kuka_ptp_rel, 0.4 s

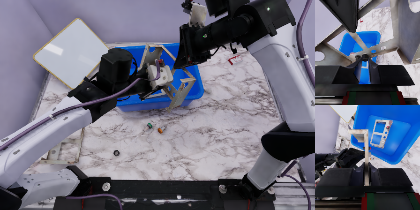R joints 32 108 133 -75 -18 16, 328 -31 318, 35 58 -74, 46 -79 -41, 11. L joints -36 76 61 -9 22 33, 310 26 237, 46 -80 -39, -87 -33 -36, 20. Camera -24 32 715, 47 0 -89, 1 -100 1

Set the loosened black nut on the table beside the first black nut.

R: PTP_REL {A1 0.12, A2 -0.13, A3 -0.21, A4 0.10, A5 0.06, A6 0.09}
R: GRIP(0.0)
L: PTP_REL {A1 4.40, A2 2.32, A3 1.49, A4 0.37, A5 3.99, A6 -31.17}
L: GRIP(0.0)
